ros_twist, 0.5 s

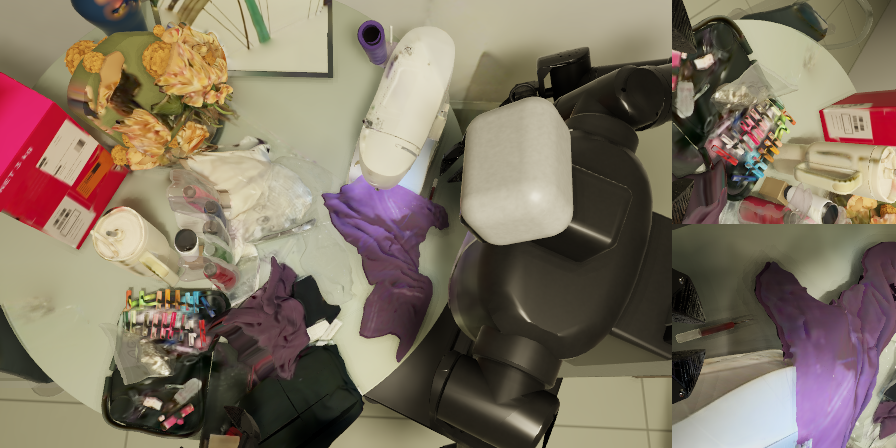R 156 -257 62, 33 60 -73, 94 -16 29, 19. L 376 453 249, 76 -29 -58, -36 -93 -1, 92. Camera 192 287 1258, 12 -26 -96, -90 -43 0

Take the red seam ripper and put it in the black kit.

right_twist: {linear: {x: 0.002, y: -0.005, z: -0.012}, angular: {x: -0.05, y: -0.01, z: 0.10}}
right_gripper: {position: 0.020}
left_twist: {linear: {x: 0.000, y: 0.000, z: 0.000}, angular: {x: 0.00, y: 0.00, z: 0.00}}
left_gripper: {position: 0.092}
